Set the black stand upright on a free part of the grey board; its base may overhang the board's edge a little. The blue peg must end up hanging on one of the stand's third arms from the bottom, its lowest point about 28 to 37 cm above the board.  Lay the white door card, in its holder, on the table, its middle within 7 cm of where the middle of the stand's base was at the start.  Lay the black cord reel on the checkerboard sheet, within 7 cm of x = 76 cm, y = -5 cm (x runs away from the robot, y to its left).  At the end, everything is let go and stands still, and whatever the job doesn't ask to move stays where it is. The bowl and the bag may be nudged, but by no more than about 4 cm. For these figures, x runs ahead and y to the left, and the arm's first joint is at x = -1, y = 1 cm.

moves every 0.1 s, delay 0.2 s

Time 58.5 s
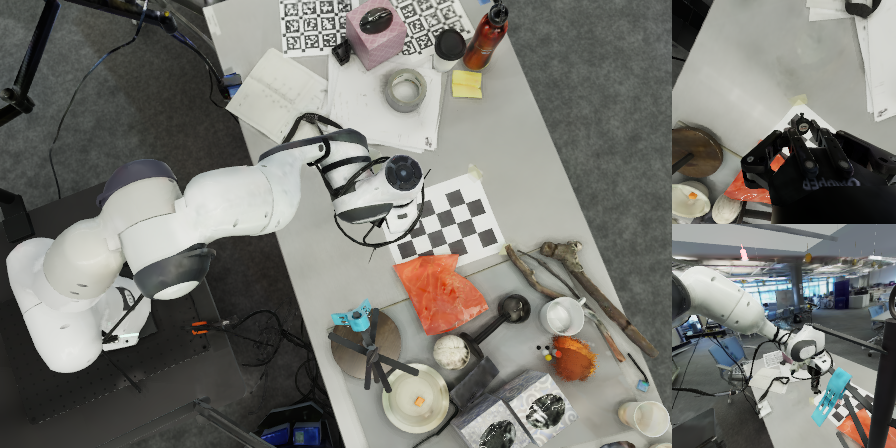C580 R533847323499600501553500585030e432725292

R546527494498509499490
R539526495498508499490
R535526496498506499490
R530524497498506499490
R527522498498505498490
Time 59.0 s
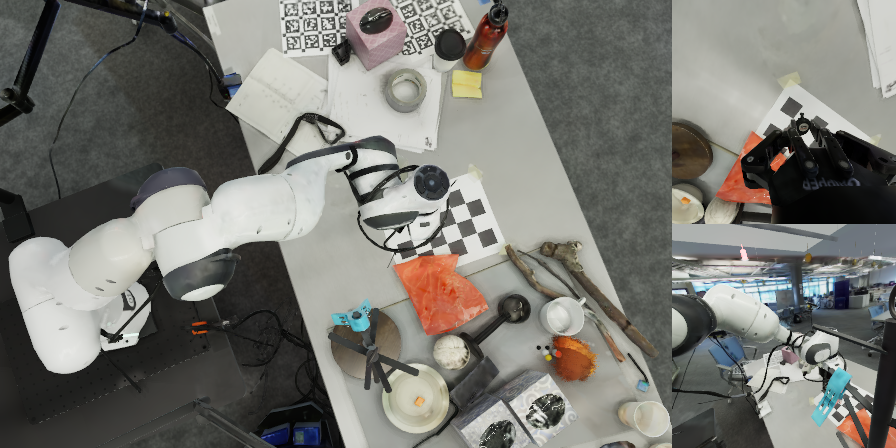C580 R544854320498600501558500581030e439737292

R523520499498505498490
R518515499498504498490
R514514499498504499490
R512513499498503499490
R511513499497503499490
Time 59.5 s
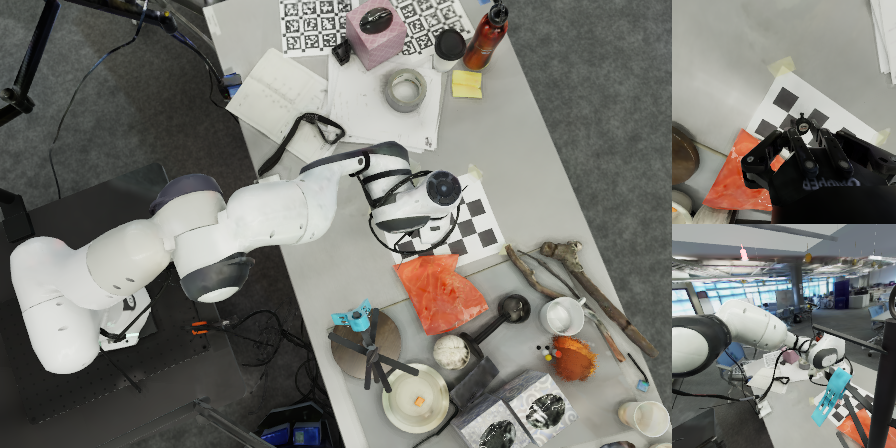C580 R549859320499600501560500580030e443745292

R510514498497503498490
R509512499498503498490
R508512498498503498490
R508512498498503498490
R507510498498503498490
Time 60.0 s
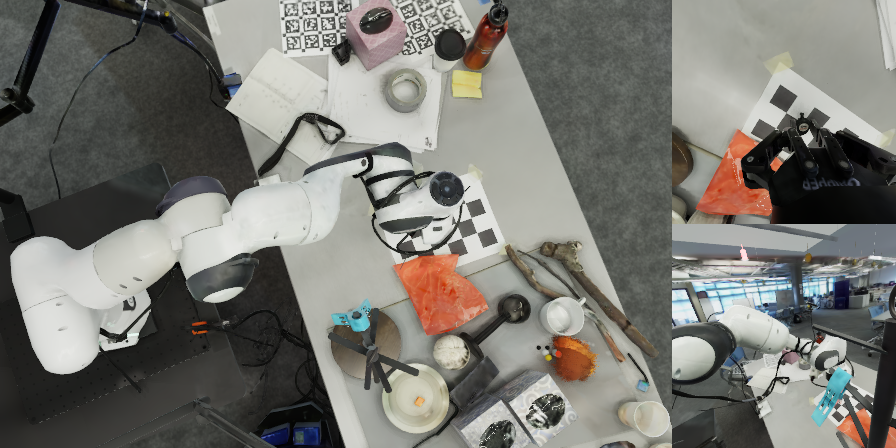C580 R550862320498600501560500580030e444748292

R507508499498503498490
R507507499498503498490
R507506499498503498490
R506505499498503498490
R506505498498503498490
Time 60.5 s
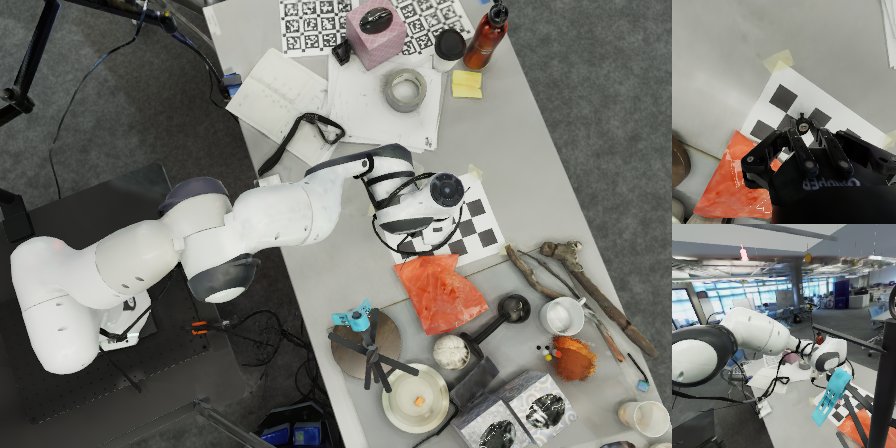C580 R550862320498600501560500580030e444749292

R505505498498503498490
R505504498498502498490
R504503499
R503501501
R502500501
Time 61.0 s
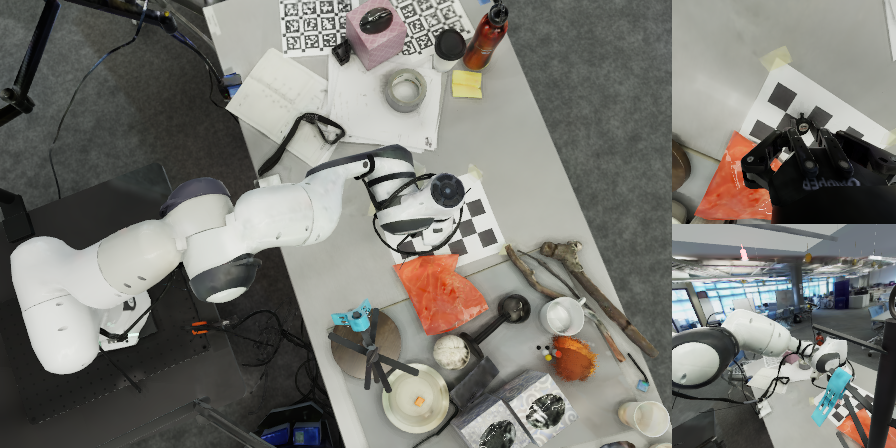C580 R551864319499600500563501578030e445751292

hold
hold
hold
R500500498
hold
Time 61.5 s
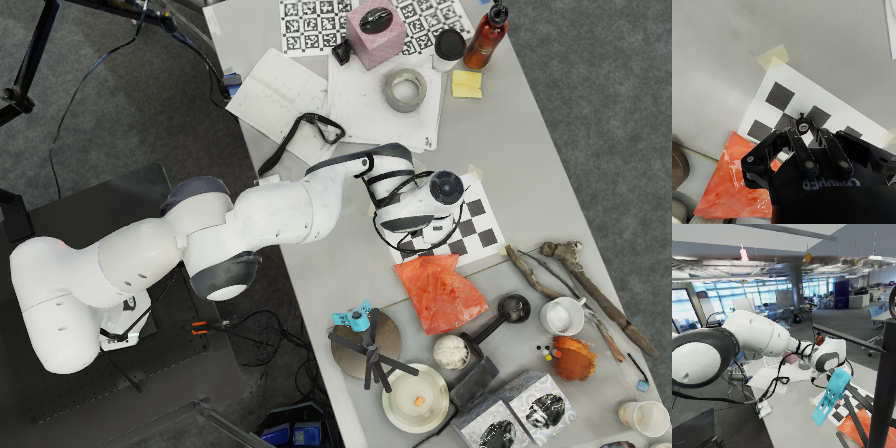C580 R552864320500600500563500578030e445751293

hold
hold
hold
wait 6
R498499500500500501526
R498499500500500501526
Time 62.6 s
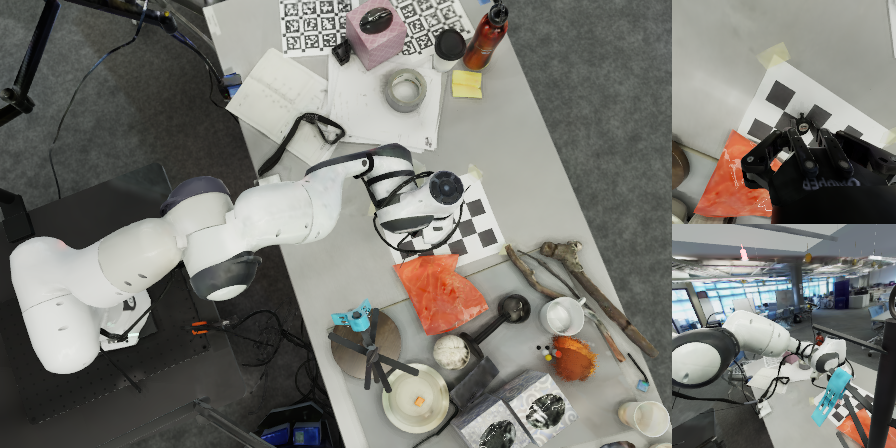C580 R552864319500600499563501578030e445751292

R498499500500500501526
R499499500500500501517
R499499500500500500508
hold
hold
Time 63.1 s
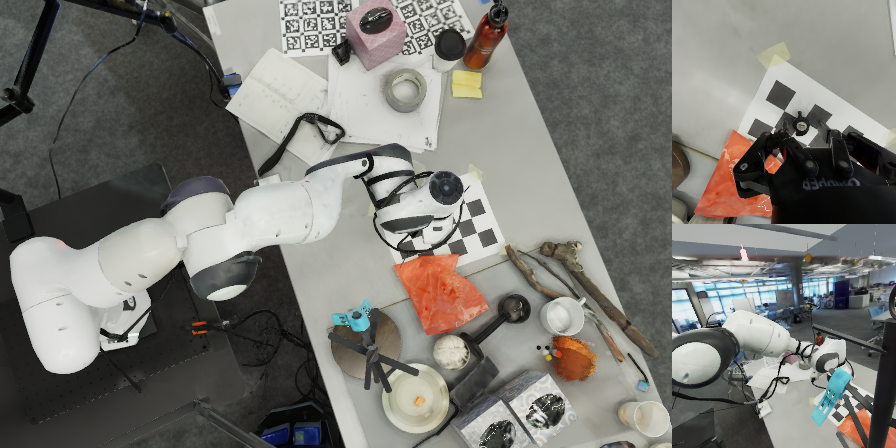C580 R552864319500600499562501578055e444751292

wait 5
R499491500
R499483500
R494469501500501500500
R488457502500502501500
R474458503500505501500
R461462504500507502500
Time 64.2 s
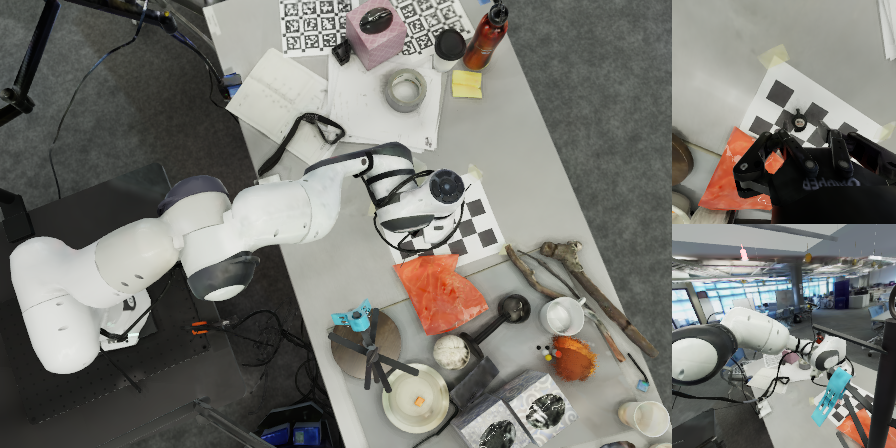C580 R552856320502600500563499577055e442744293

R453469503499508502500
R449477503499508501500
R447482501499509500500
R447485500499510500500
R446489499499510500507
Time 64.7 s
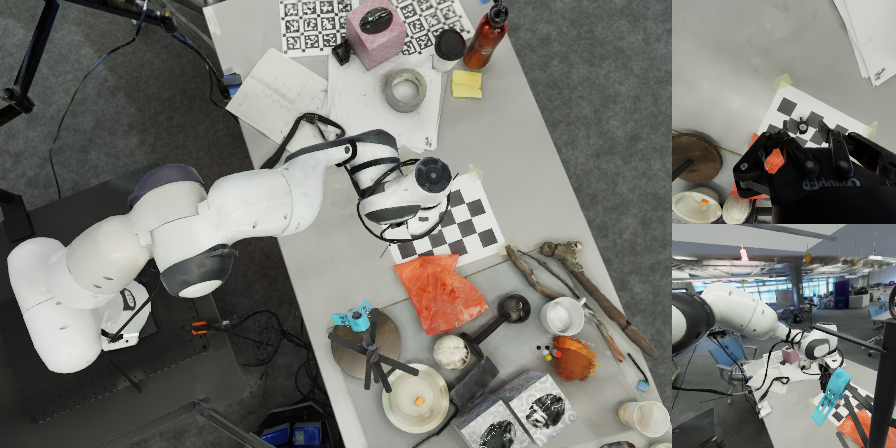C580 R539847323500600500569500572055e435730293

R447492500499511499507
R448494500500511499505
R448497501500511499505
R449498501500511499505
R450499501500511498505
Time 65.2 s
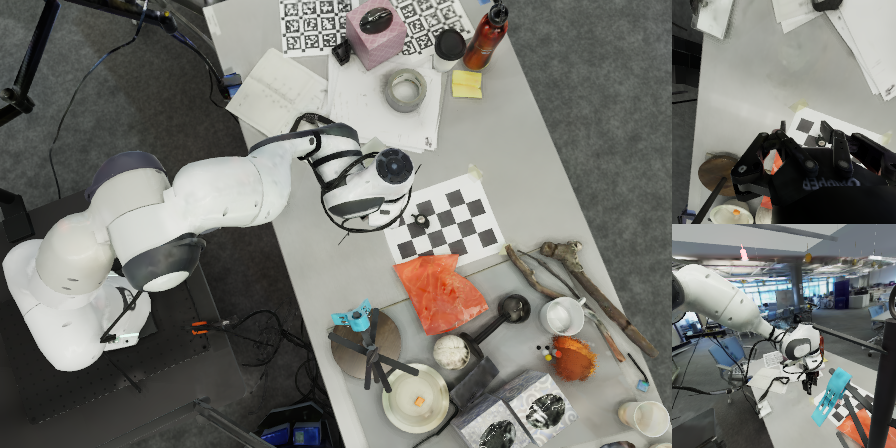C580 R518845325498600499578502563065e424716294

R465498499501508498500
R466497500501508498506
R466497500501509498506
R461498501501511498505
R471497501501508498500
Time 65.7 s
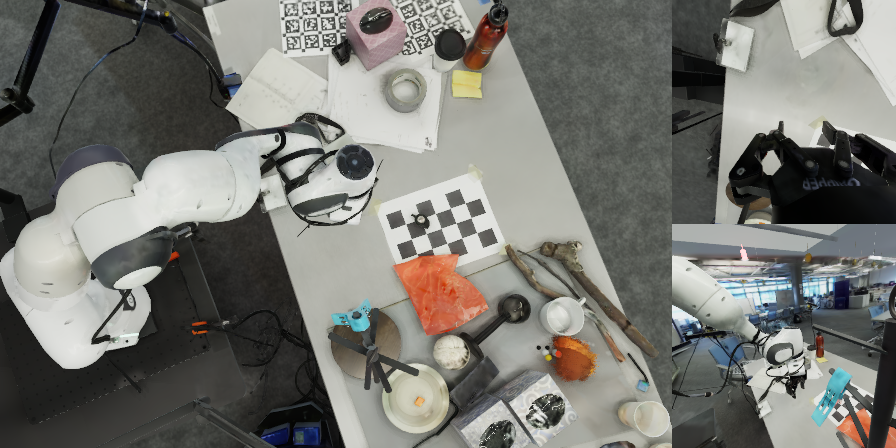C580 R503846327498600498583502556074e416709294

R469497503501508498506
R468497503501509498506
R463498503501511498505
R474497502501509498500
R472497502501509498506
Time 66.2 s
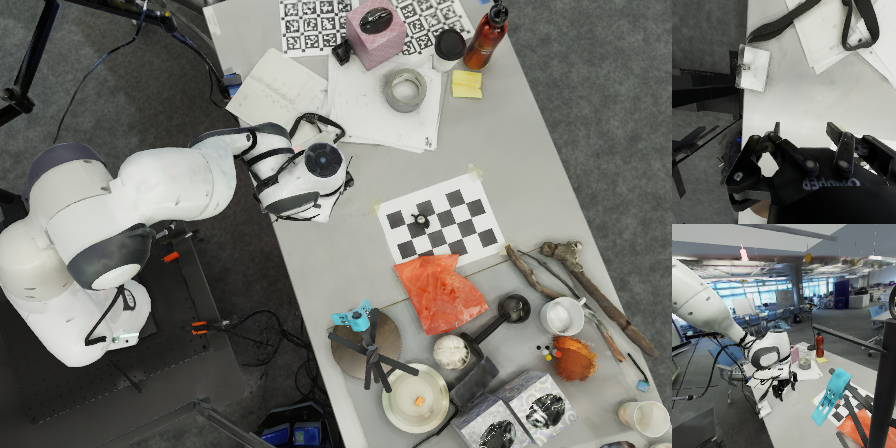C580 R488848328498600498588502548080e409704294

R471497503501509498506
R465498503501510498500
R475498503501508498500
R476501503501507498500
R480503502500506498500
